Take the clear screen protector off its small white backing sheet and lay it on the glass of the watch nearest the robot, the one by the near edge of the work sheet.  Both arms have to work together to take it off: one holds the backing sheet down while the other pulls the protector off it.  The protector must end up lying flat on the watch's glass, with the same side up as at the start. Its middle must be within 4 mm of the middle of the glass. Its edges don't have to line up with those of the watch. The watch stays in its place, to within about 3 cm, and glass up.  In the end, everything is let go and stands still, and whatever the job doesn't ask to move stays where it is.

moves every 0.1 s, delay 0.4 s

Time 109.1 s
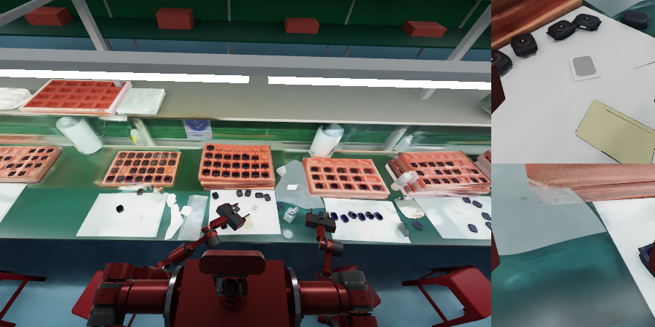C552 R623799394531551580594494467092e596797264 L503793392561553559570500428092e402792308

R464480516493512524500e461468562
R460478512493509522500e465466553
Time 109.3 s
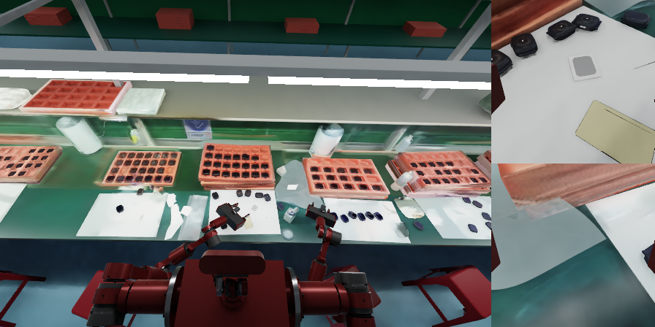C552 R624796400535559573588507453092e587796281 L503793392561553559570500428092e402792308

R460477509494506519500e469467543
R464480505495505516500e475472532
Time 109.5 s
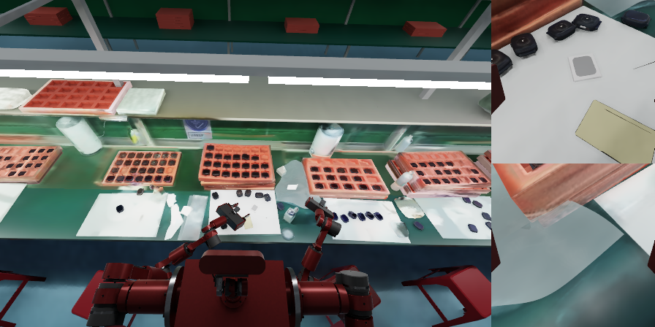C552 R620793404531569566579520442092e578791297 L503793392561553559570500428092e402792308

R471484503496503511500e482478522
R483490501498501506500e490487512
